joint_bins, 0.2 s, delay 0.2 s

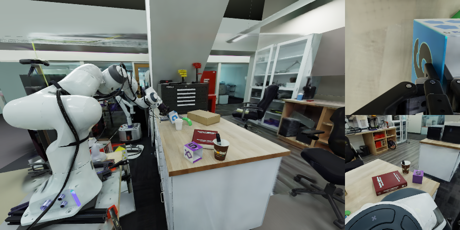R joints 73 59 -33 -73 0 146 150, 589 598 110, 55 1 -84, 84 -1 55, 8. Camera 214 -476 455, 35 89 -28, 93 -37 -2

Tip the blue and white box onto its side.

128 128 129 127 128 129 126 24
